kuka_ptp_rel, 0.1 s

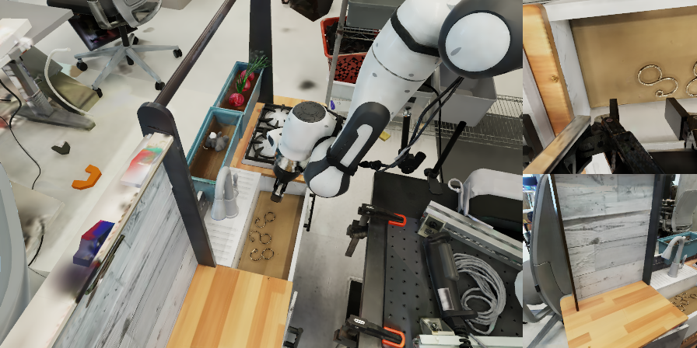R joints -29 59 6 -105 -25 175 -1, 589 -215 125, 18 -4 -98, 2 100 -4, 48. Camera 453 380 945, 19 -61 -77, -95 -30 0

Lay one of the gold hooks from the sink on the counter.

PTP_REL {A1 0.63, A2 1.29, A3 -0.23, A4 1.16, A5 0.10, A6 0.16, A7 0.37}
GRIP(47.8)
